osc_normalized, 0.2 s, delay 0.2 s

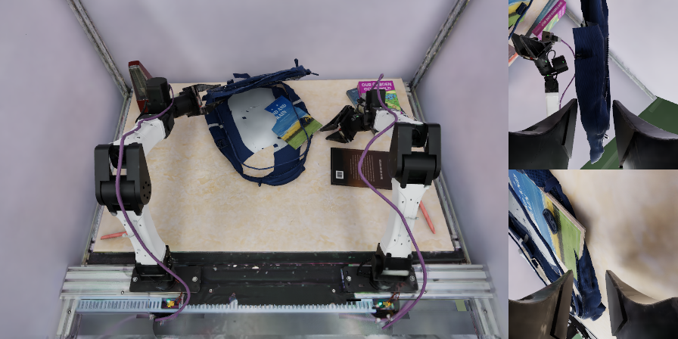R 497 -211 39, 42 60 -68, -38 -56 -73, 36. L 509 156 235, 60 -76 -27, 65 26 72, 40. Camera -151 17 956, 48 3 -88, 0 -100 -3

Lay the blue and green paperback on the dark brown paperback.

[-0.005, 0.000, -0.002, -0.003, 0.005, -0.002, 0.16, 0.000, 0.000, 0.000, 0.000, 0.000, 0.000, 0.67]
